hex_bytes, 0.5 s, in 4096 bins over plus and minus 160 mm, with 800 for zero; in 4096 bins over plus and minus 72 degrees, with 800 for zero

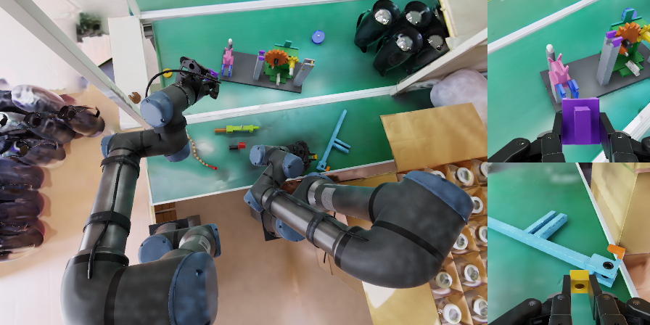R 380 938 170, 86 50 8, 9 0 -100, 18. L -54 733 405, 38 65 66, 87 0 -49, 34. Camera 994, 8 99 15, 100 -8 0

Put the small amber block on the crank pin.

7751FF5CDA877C96CCFFF800800800800800800FFF
